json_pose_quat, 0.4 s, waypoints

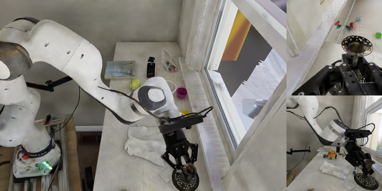R 525 -398 104, 4 -88 -48, -100 -3 -3, 23. Camera 300 -603 742, 22 67 -71, 95 -32 0
{"arm": {"position": [0.525, -0.398, 0.104], "rotation": [0.348, 0.611, -0.605, 0.374], "gripper": 0.023}}

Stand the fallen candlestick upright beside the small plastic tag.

{"arm": {"position": [0.546, -0.418, 0.059], "rotation": [0.382, 0.599, -0.587, 0.389], "gripper": 0.000}}
